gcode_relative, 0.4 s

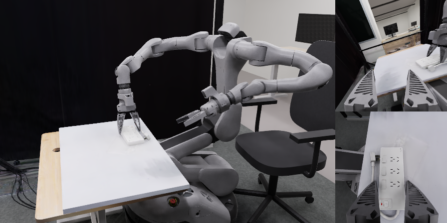R 538 -95 25, -1 26 -97, 100 4 -1, 102. L 364 250 185, 94 -2 -35, -12 -96 -27, 119. Camera 867 1419 701, -32 -88 -34, -94 35 0

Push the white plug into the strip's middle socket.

T1 G91 G1 X0.5 Y-0.6 Z1.1 A-0.1 B0.0 C-0.2 S104.3
